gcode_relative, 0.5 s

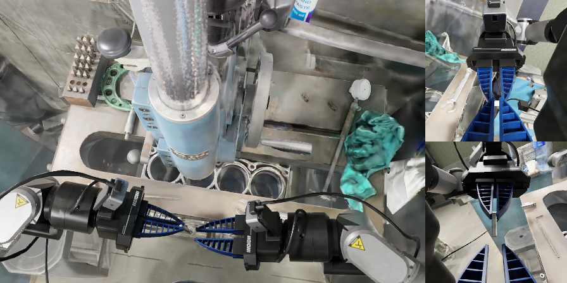R 205 16 150, -12 97 -21, 94 4 -35, 16. L 213 66 176, -2 -100 -9, -93 -1 37, 5. Camera 164 -10 878, 31 5 -95, 16 -99 0

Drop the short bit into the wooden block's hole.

T1 G91 G1 X0.0 Y0.0 Z0.0 A0.0 B0.0 C0.0 S16.0
T2 G91 G1 X1.7 Y4.9 Z4.3 A0.0 B0.0 C0.0 S0.0
